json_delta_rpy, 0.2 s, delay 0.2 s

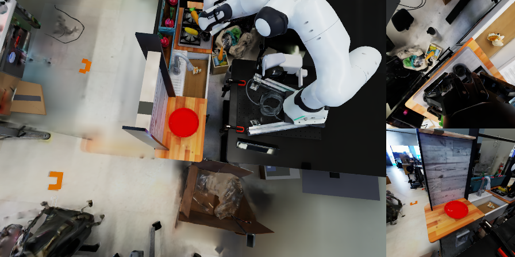R 509 -474 31, 2 2 -100, 68 74 3, 35. Camera 507 392 1144, 1 -21 -98, -99 -13 2

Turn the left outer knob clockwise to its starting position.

{"arm": {"position": {"x": -0.8, "y": -1.2, "z": 0.3}, "rotation": {"roll": -0.1, "pitch": 0.1, "yaw": 0.0}, "grip": 0.60}}
